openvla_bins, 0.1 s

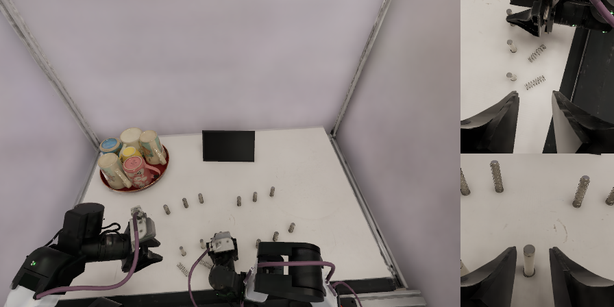R -28 276 821, -13 -71 69, 99 -15 3, 36. L -189 253 634, 81 15 57, 33 70 -64, 36. Camera 859, -3 -66 -75

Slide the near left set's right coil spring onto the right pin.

128 126 126 127 127 129 105 128 128 128 128 128 128 107
